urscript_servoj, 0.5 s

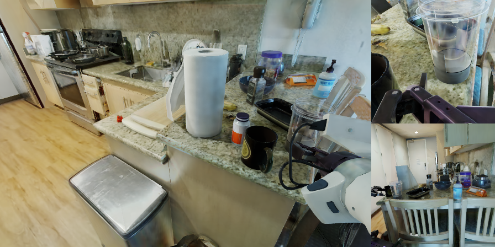R joints 20 -13 36 -156 -59 103 -30, 351 113 77, 57 -74 -35, -81 -57 -12, 87. Camera 263 586 383, 69 -50 -53, -60 -80 -2
servoj([0.3416, -0.2303, 0.6358, -2.7169, -1.0307, 1.8037, -0.5236])
rq_move(2)

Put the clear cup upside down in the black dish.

servoj([0.3054, -0.1602, 0.6134, -2.7552, -1.1797, 1.8023, -0.5546])
rq_move(1)
